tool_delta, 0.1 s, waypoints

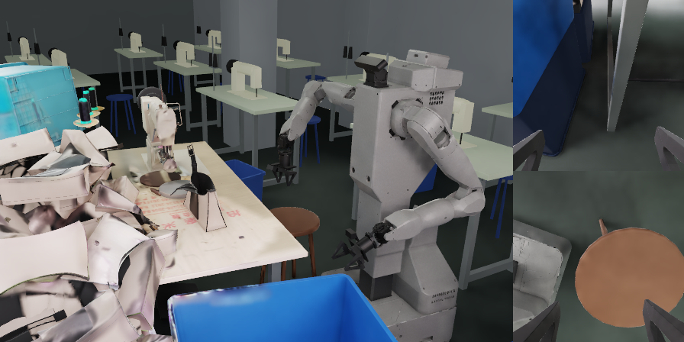R 136 879 2242, -4 100 -7, -66 3 75, 65. L 334 994 1665, -83 46 -33, -37 -1 93, 89. Base. Head 0 36. Camera 879, 0 34 94, 100 0 0

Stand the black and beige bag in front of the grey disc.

R512503481501498494497 L497501493500498500500
